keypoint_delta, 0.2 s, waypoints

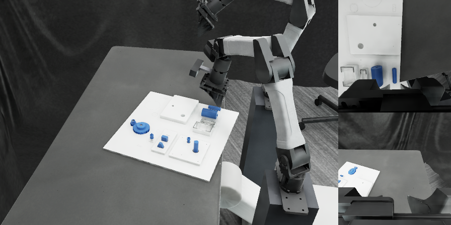R 130 600 1353, -74 67 5, 10 4 99, 74. L 200 783 1095, -19 98 7, 36 0 93, 31. Camera 829, 0 61 80, 100 0 0

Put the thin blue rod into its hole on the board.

R500500500500500500500500500 L498505502503500503501500494
